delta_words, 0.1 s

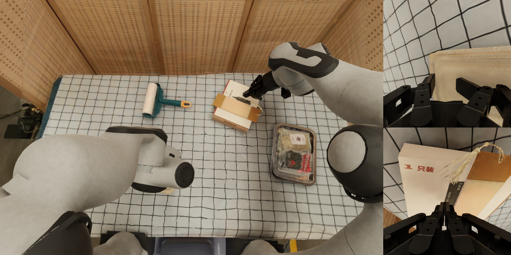R 253 793 471, -55 83 2, -23 -13 -97, 1. L -171 848 151, -49 85 20, 79 53 -31, 36. Camera 871, 1 93 36, 100 -1 0

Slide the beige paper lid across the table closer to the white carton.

R close 1 L up 1 near 13 tipnear 1 open 1
